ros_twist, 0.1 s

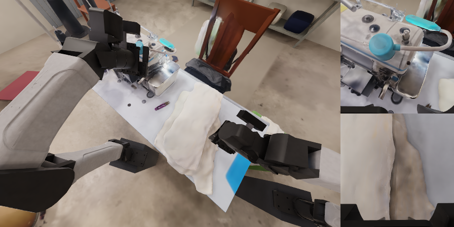R 160 15 106, 47 18 -86, -22 -92 -31, 38. L 338 406 232, 75 2 -66, 3 -100 0, 74. Camera 33 181 586, 38 10 -92, 26 -96 0

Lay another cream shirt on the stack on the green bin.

right_twist: {linear: {x: -0.003, y: -0.008, z: -0.002}, angular: {x: -0.01, y: 0.04, z: -0.02}}
right_gripper: {position: 0.040}
left_twist: {linear: {x: 0.000, y: 0.000, z: 0.000}, angular: {x: 0.00, y: 0.00, z: 0.00}}
left_gripper: {position: 0.074}
